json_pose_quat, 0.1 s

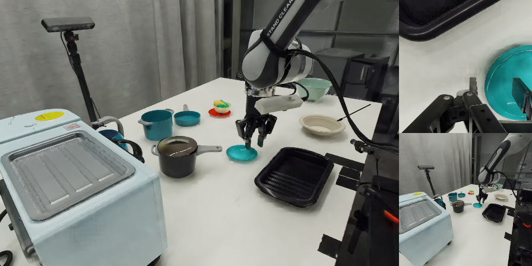R 531 -163 32, -1 5 -100, 55 83 4, 44. Camera 294 502 435, 50 -74 -46, -84 -55 -3
{"arm": {"position": [0.531, -0.163, 0.032], "rotation": [0.012, -0.286, -0.958, -0.025], "gripper": 0.044}}

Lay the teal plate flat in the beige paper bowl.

{"arm": {"position": [0.538, -0.165, 0.014], "rotation": [-0.001, -0.285, -0.958, -0.021]}}
